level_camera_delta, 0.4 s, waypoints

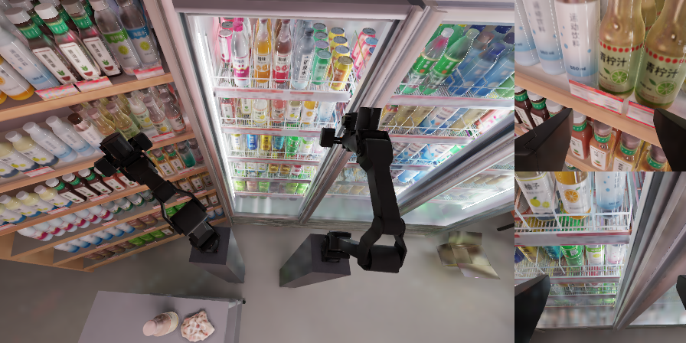R 304 594 495, 5 66 75, 100 2 -8, 85. L -509 649 477, -68 39 62, 67 -1 74, 53. Camera 1012, 0 86 51, 100 0 0

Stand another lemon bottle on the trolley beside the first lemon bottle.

R500500500500500500500 L609472636502550502501
